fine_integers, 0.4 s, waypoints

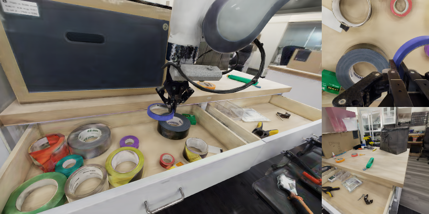R 465 428 11, 4 -2 -100, 15 99 -2, 10. Camera 119 663 240, 77 -42 -47, -43 -90 10
46466,42793,1135,2337,30872,-310,986

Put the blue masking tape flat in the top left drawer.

47357,44210,-8202,2360,30764,-52,5
